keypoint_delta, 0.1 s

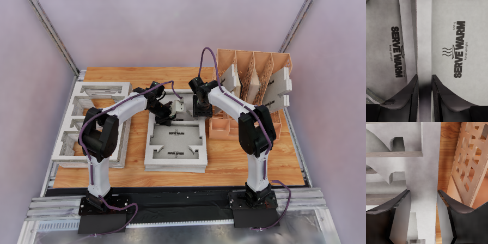R 99 862 516, -1 96 29, 100 1 0, 34. L -49 871 492, 62 78 -1, 0 -1 -100, 13. Camera 936, 1 87 49, 100 -2 0

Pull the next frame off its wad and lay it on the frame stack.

R500500500482500500519500500 L500500500500500512500500487
